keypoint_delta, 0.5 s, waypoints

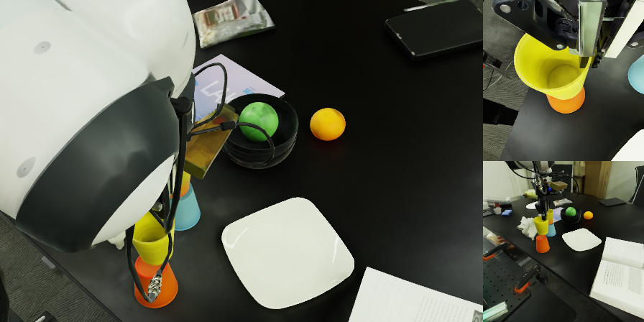R -131 776 595, -4 99 -13, 36 13 92, 4. Camera 958, 0 74 67, 100 0 0

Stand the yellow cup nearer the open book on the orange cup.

R497508499495500503494499493
